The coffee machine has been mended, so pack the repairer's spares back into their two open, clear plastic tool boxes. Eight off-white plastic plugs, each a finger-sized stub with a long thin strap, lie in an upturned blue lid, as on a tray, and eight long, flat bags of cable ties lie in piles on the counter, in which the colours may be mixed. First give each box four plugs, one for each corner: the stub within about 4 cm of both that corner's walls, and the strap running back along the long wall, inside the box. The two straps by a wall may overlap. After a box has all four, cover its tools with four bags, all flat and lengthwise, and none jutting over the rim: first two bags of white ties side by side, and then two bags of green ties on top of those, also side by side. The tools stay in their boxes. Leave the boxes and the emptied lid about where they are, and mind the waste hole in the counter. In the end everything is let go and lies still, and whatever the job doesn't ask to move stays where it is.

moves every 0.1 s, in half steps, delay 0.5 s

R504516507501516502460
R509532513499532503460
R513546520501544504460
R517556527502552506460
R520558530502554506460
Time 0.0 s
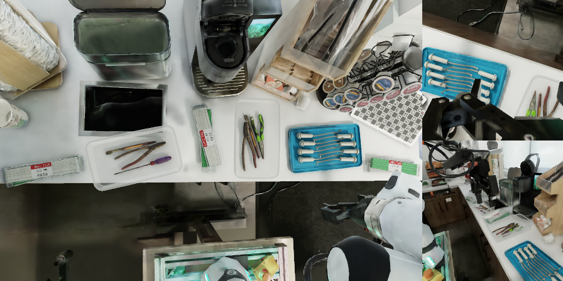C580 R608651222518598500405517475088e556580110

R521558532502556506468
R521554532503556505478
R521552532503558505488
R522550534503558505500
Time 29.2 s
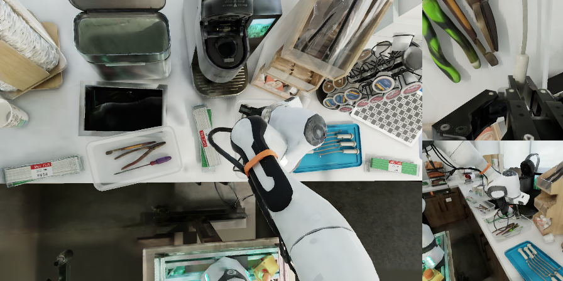C580 R562711290482594529406475522015e558584178

R500502507
R500502507
R499502506
R499502506
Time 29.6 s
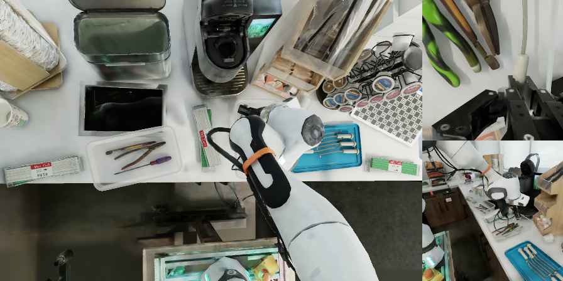C580 R562713290482594529406475522015e558585180

hold
hold
R504500499
R504500499
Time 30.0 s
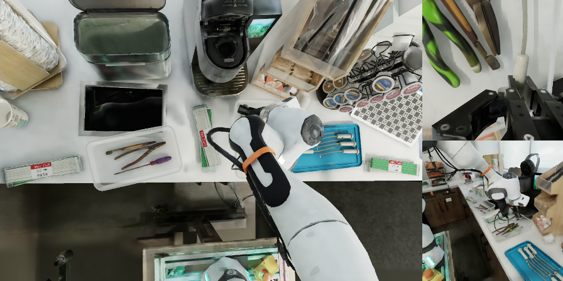C580 R562713291482594530406475521015e558585180

hold
hold
hold
hold
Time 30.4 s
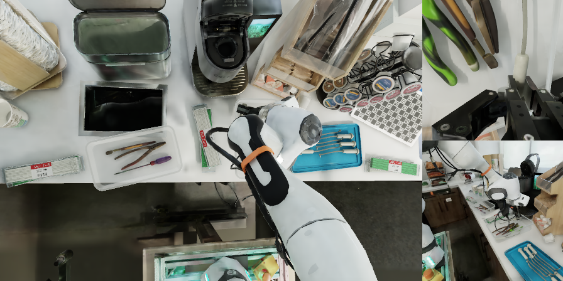C580 R561714292482594530405475520015e558585181

hold
R499500498500500500514
R499500498500500500507
R499500498500500500507
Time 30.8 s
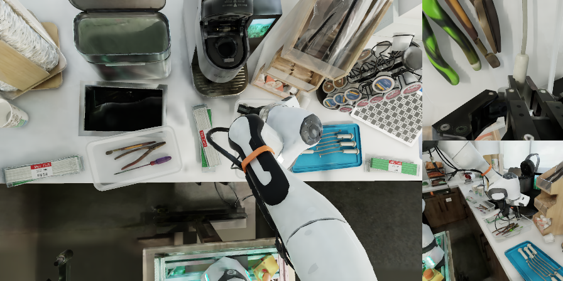C580 R562714292482594530405476520015e558585181

hold
hold
hold
R507456496500506500500
R513414494499510498500
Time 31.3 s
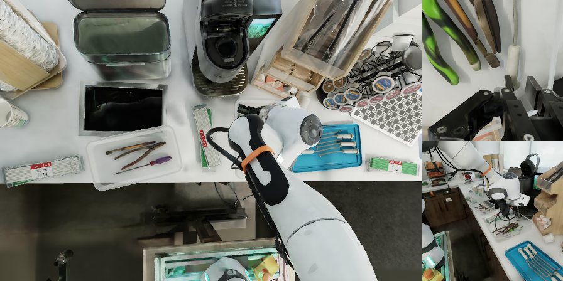C580 R562714292482594530405476520022e558585181

R538404485498518497500
R557408470498526497500
R549438466496522498500
R559468455493524497500
